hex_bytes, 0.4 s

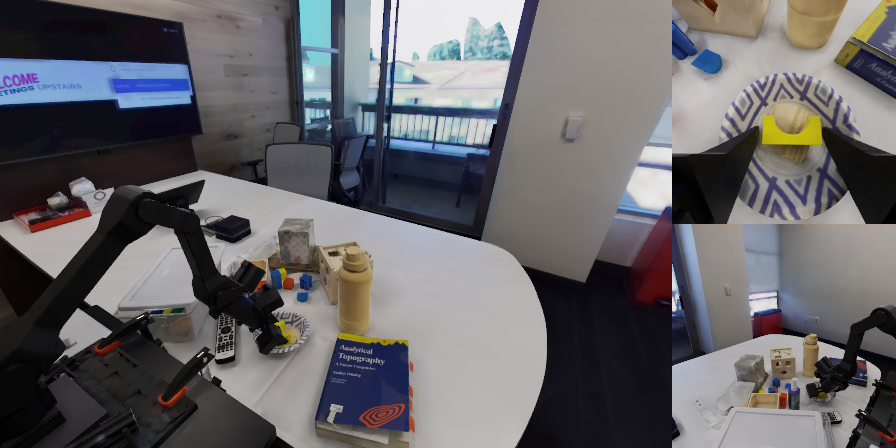R -158 611 606, 54 79 28, 46 0 -89, 72. Camera 648, 0 43 90, 100 1 0

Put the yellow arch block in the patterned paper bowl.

8078057C37FF800800318
